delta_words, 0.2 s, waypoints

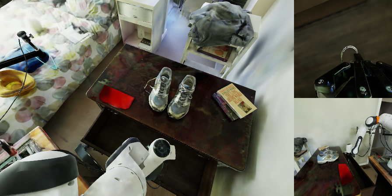R 51 899 72, -2 100 1, -70 -2 71, 2. Camera 709, 1 89 46, 100 -1 0

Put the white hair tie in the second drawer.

R right 8 down 56 away 6 tipright 1 close 2
